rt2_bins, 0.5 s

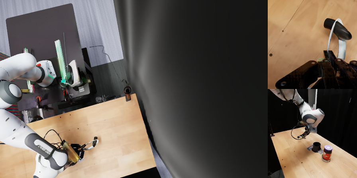R 581 257 103, -25 47 -85, 85 52 3, 6. Camera 452 654 1256, -18 4 -98, 21 98 0

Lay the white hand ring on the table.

0 152 128 98 128 128 121 254
